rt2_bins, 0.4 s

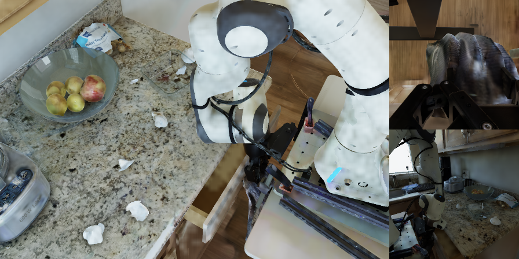R 185 29 -121, -33 16 -93, 4 99 15, 57. Camera 83 660 946, 28 -52 -80, -88 -47 0

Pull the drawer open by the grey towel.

0 128 128 128 128 128 128 204
